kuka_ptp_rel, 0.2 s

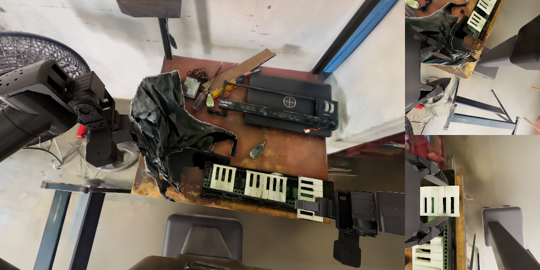R joints -3 -110 30 -136 37 -32 45, 210 -345 16, 0 0 -100, 9 100 0, 84. L joints -102 71 -100 -112 21 -28 -97, 307 253 161, -32 -12 -94, -36 93 0, 58. Camera 212 34 717, 31 3 -95, 10 -100 0

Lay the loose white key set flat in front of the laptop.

R: PTP_REL {A1 -1.02, A2 -1.60, A3 0.34, A4 -0.53, A5 -0.92, A6 -0.30, A7 -0.83}
R: GRIP(42.9)
L: GRIP(57.7)
